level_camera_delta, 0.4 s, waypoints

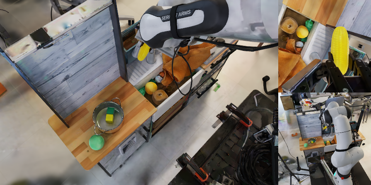R 25 674 532, -30 94 14, -89 -33 31, 32. Camera 944, 0 89 45, 100 0 0

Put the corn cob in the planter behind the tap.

R488488620528468497468
